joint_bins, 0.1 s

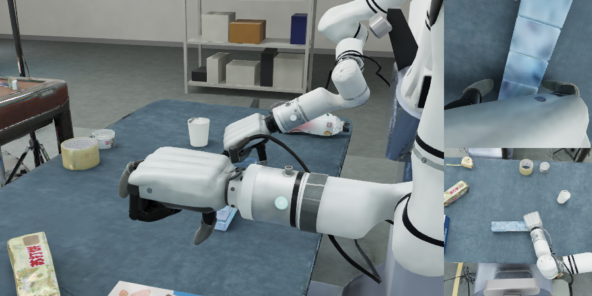R joints 45 -115 19 -97 -27 81 -89, 355 -95 23, 0 0 -100, 96 27 0, 73, tips -1 84 136, -10 145 144, -16 84 81, -32 81 71, -50 77 73. L joints -6 -70 -3 -90 88 85 6, 335 384 179, 40 -53 -75, 89 3 45, 98, tips 14 72 137, 26 159 141, 29 87 84, 40 81 67, 53 86 53. Camera 107 864 474, 28 -89 -36, -96 -30 0

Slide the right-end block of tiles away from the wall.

128 128 128 127 128 128 129 97 128 130 126 128 126 128 128 128 128 128 128 128 128 128 128 128 128 128 128 128 128 128 255 128 128 128 128 128 128 128 128 128 128 128 128 128 128 128
